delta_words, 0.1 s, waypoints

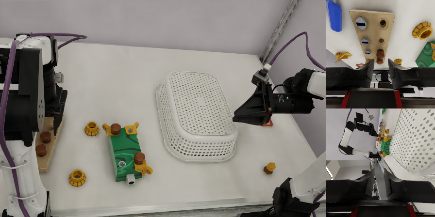R 312 543 543, -96 26 8, 27 94 22, 31. L -196 660 507, -1 100 1, 100 0 9, 46. Camera 731, 14 71 69, 98 -19 0

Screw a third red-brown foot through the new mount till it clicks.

R down 1 tipaway 0 open 1 L left 2 down 26 ccw 4 open 1
